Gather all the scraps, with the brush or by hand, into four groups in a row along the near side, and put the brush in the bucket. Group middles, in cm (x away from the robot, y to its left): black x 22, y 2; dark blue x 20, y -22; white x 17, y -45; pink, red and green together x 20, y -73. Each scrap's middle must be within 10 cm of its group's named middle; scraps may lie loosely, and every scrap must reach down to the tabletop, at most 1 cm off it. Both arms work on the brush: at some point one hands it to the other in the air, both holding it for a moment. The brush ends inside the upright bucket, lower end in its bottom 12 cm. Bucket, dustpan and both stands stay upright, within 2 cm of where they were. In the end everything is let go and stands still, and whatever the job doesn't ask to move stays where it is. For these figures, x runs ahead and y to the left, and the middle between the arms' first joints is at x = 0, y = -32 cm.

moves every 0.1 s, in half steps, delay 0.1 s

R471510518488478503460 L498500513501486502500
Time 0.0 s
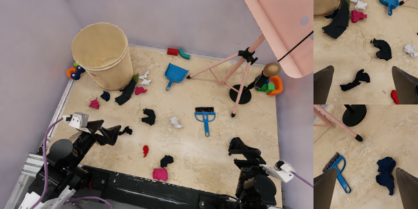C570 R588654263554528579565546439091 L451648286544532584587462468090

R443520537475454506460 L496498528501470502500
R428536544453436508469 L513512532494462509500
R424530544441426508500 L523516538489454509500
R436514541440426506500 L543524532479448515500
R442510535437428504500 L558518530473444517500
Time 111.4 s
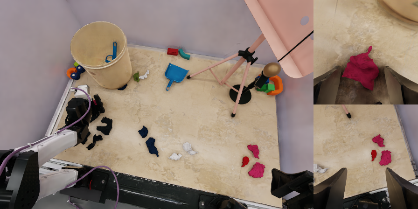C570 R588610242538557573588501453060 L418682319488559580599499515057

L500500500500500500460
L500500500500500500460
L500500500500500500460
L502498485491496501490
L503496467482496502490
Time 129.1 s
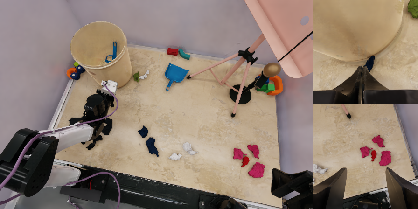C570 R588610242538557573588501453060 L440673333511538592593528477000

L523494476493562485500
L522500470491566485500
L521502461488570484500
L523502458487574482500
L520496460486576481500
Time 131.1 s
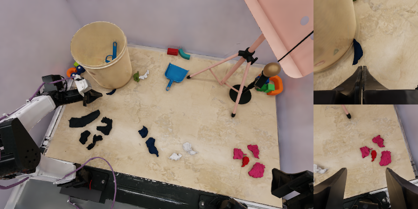C570 R588610242538557573588501453060 L430670325581544540544501410000

L507488484493518485500
L507488484495516484500
L503486493495514484500
L502484499498510485500
L504484502498508485500
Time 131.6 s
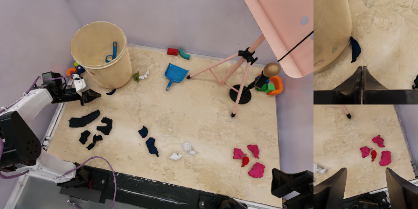C570 R588610242538557573588501453060 L428669325583545532536500407000

L508484498500506484500
L511486495497504483500
L510486496497502483500
L509486499497502483500
L509486499498502485500
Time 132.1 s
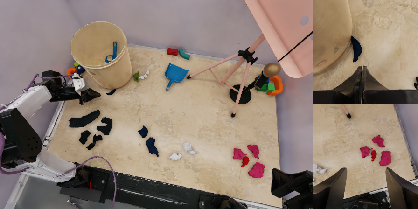C570 R588610242538557573588501453060 L428669325584545531534500406000

L509486499499500487500
L508490498500500488500
L506492499500500493500
L503496498
hold
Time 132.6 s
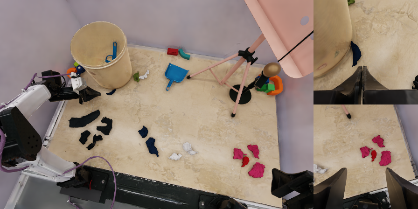C570 R588610242538557573588501453060 L429667325587540530534498406000

hold
hold
hold
L496502509500494500540
L495500519501488502540
L496500521501484502540
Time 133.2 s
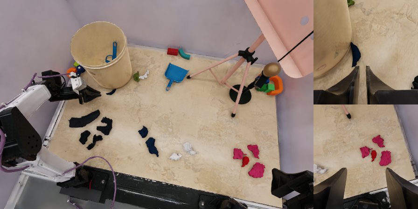C570 R588610242538557573588501453060 L428667326587539531535497406039

L499500514501482502540
L500492512504482502537
L499484514506482506523
L495482519507480507500
L495488519507480507500
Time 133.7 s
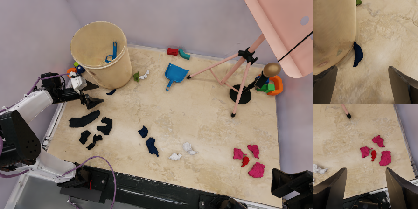C570 R588610242538557573588501453060 L429668327585537538543494410080

L494492520505478509500
L495492522506476510500
L496490524506472510500
L497486525506470510500
L493484530508464509500
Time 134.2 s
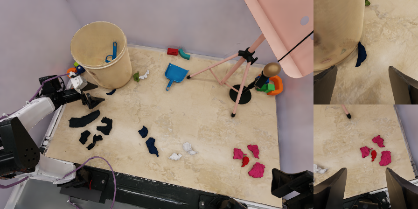C570 R588610242538557573588501453060 L429668327580537547553493415080

L489482535509460511500
L486482534510450508500
L484478538510444508500
L481478538510436508500
L477476540511430507500
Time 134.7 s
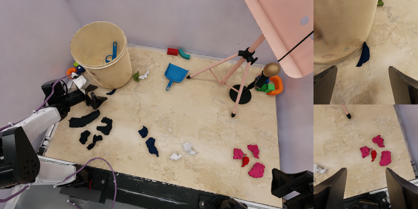C570 R588610242538557573588501453060 L430669329568540561569492428080

L480476536511432507500
L480476533511434507500
L479474531513440506500
L478472530514442508500
L477470528515444505500
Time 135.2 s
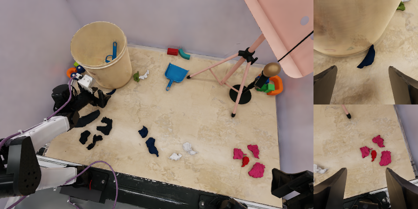C570 R588610242538557573588501453060 L432671330547545576587493451080

L477468528516446507500
L487468524516456504500
L499468522516464504500
L497466518516474504500
L492466517516478504500
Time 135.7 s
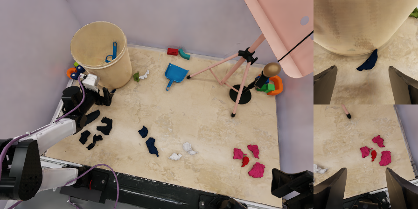C570 R588610242538557573588501453060 L434672332531547583594495467080

L482466516516482504500
L483466515517484501500
L486464516517486501500
L488464515517486501500
L489466513515488502500
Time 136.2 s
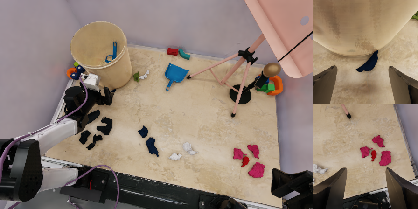C570 R588610242538557573588501453060 L433672333527546584596496471080

L493472511513492502500
L494482509508496502500
L495496503
hold
L499504498
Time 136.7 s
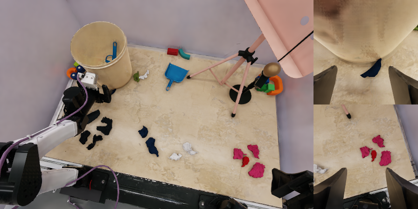C570 R588610242538557573588501453060 L432667335523541588597498475080

L502504499
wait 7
L506508513506502499500
L509514527513502499500
L511534529511504498500
L512550523507504500500
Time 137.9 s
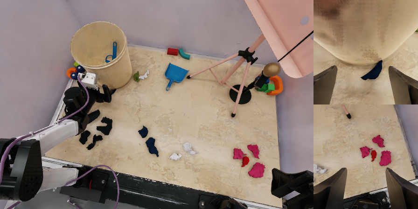C570 R588610242538557573588501453060 L432669336523539589597499475080

L508550514504504500500
L509548506503504501500
L506542499500504500500
L506536494498504501500
L507522496
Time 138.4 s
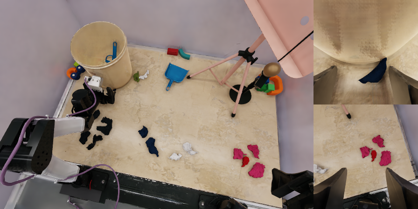C570 R588610242538557573588501453060 L433680337523541588597498475080

L506512499
L506508499
L506506499
L505508497
L507510496
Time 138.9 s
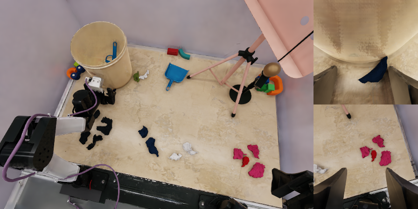C570 R588610242538557573588501453060 L433681337523541588597498475080

L505510497
L505506497
hold
hold
hold
